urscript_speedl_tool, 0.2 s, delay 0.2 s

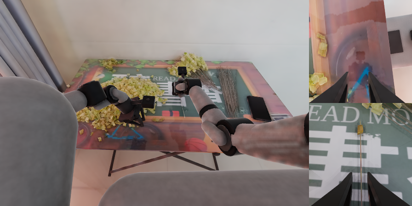R 138 564 643, -4 70 72, 100 1 5, 20. L -49 496 368, 49 87 -6, -14 1 -99, 26. Base. Camera 586, 0 72 69, 100 0 0

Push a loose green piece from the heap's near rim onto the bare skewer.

speedl(in_tool([0.058, 0.015, -0.165, -0.04, 0.03, -0.09]), a=5) # right
rq_move(194) # right
speedl(in_tool([0.000, 0.000, 0.000, 0.00, 0.00, 0.00]), a=5) # left
rq_move(177) # left
set_base([0.000, 0.000, 0.00])
